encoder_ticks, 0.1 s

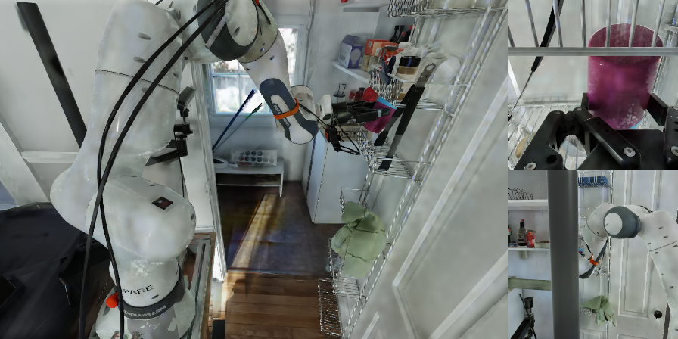R joints 60 27 -15 -106 -116 108 143, 657 406 377, 96 -20 19, 20 98 0, 73. Camera 192 -282 592, 6 84 -53, 100 -6 0
2729,2354,1883,841,723,3282,3675,73

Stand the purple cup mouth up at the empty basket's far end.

2720,2392,1888,881,755,3308,3659,32
